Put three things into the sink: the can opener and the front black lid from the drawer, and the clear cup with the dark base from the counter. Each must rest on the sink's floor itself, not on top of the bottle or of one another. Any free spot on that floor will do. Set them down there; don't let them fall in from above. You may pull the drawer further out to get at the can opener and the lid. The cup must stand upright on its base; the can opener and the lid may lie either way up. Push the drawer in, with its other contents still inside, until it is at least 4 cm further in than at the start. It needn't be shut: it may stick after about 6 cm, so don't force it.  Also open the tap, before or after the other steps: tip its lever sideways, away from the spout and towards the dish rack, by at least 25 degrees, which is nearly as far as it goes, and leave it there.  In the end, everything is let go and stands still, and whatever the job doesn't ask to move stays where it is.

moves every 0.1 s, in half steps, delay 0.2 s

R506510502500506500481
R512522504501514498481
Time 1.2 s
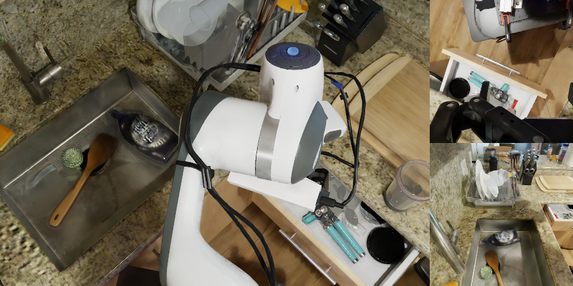C564 R535703317509598480410516541089e494647218

R527544507504528498484
R540564513505540496494
R549580514507550497500
R552588516507556497500
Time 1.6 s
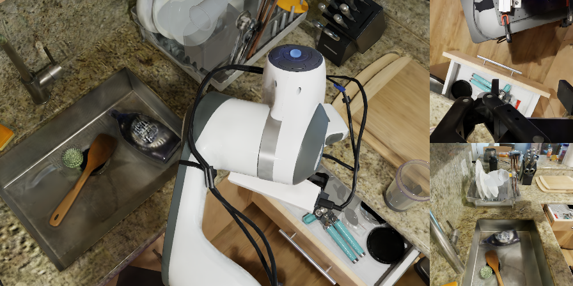C564 R537706317508598480414517549070e494647219

R552590516507558497500
R548590519508558498500
R545590519509558497500
R545590519509558497500
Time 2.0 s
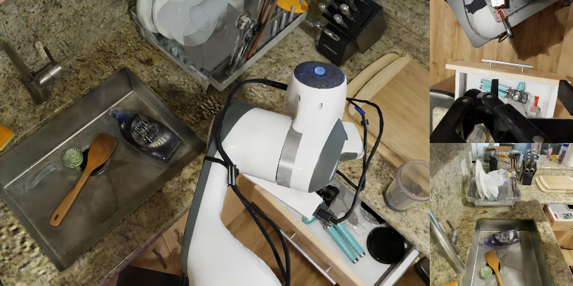C564 R545718319505598480430518570071e493645224

R544588518509558497500
R545588519508560498500
R546588517508560498500
R548588519508560498500
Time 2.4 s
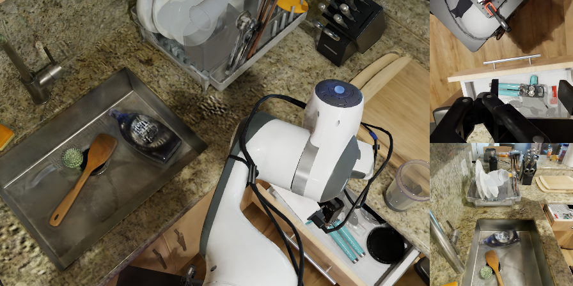C564 R552731321503598483452517586071e494643230

R548590519508560498500
R547590520508560498500
R547590520508558498500
R548590519508558498500
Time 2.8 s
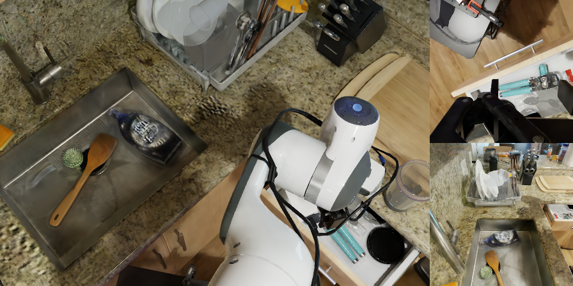C564 R560743323500599486479514597071e496641237

R548588519509560497500
R548588519509560497500
R548588519509560497500
R548590519508560498500
